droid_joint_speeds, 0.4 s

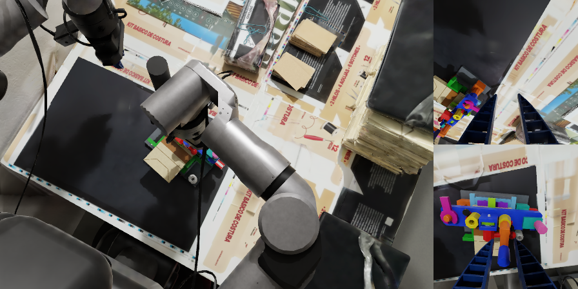R joints -102 -40 78 -88 -101 84 -10, 371 -24 167, 0 1 -100, -17 -99 -1, 32. L joints -86 54 -58 -61 92 98 -57, 477 222 187, -3 -8 -100, 87 50 -7, 32. Camera 229 -168 971, 19 10 -98, 44 -90 0

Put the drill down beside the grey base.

[0.04, 0.04, 0.03, 0.11, 0.04, -0.03, -0.09, 0.69, 0.00, 0.00, 0.00, 0.00, 0.00, 0.00, 0.00, 0.68]
